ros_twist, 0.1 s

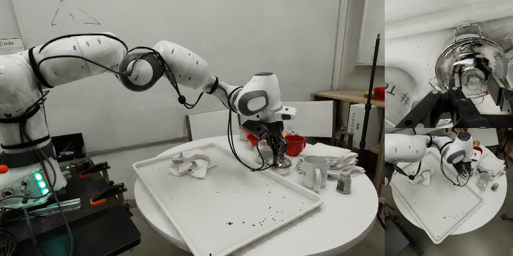R 807 -232 68, 21 -6 -98, 31 95 1, 40. Camera 47 -792 485, 51 81 -29, 83 -56 -7

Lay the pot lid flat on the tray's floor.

twist: {linear: {x: 0.000, y: 0.000, z: 0.000}, angular: {x: 0.00, y: 0.00, z: 0.00}}
gripper: {position: 0.036}
